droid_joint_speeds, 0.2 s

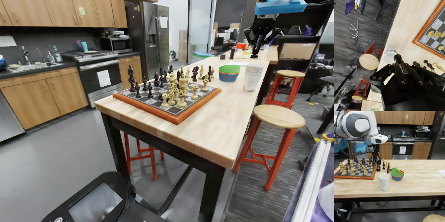R joints -3 -18 -33 -134 -17 128 31, 393 -316 192, 7 -14 -99, 84 54 -2, 13. Camera 156 423 273, 65 -58 -49, -68 -74 -2

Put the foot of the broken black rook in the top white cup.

[-0.02, -0.01, -0.03, -0.02, -0.01, 0.01, -0.05, 1.00]
